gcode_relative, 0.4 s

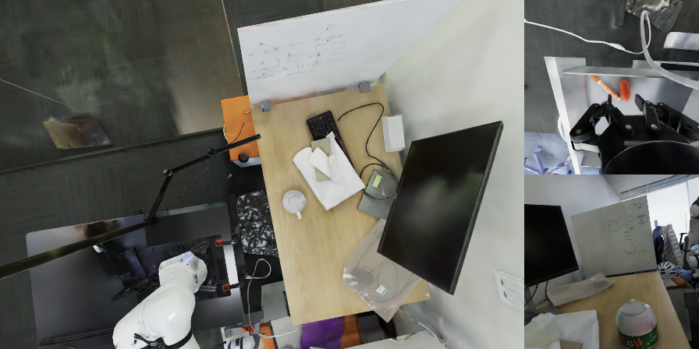R 120 -570 -248, -3 -5 -100, 100 9 -3, 57. Camera 401 348 1142, 0 4 -100, 99 -17 -1

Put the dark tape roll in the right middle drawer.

G91 G1 X11.9 Y31.4 Z109.4 A8.7 B18.3 C14.2 S56.7
